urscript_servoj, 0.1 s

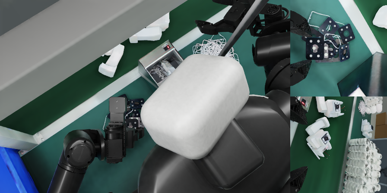R joints 19 -8 -27 -153 17 71 60, 375 -327 229, 77 24 -59, 29 -96 -1, 92. L joints -9 45 -40 -132 105 69 66, 212 77 64, 17 -29 -94, -61 -78 13, 53. Camera 73 110 1128, 19 -13 -97, -57 -82 0
servoj([0.3347, -0.1390, -0.4700, -2.6731, 0.2961, 1.2397, 1.0474]) # right
rq_move(0) # right
servoj([-0.1517, 0.7841, -0.6935, -2.2981, 1.8271, 1.1983, 1.1448]) # left
rq_move(110) # left

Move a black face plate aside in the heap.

rq_move(135) # left
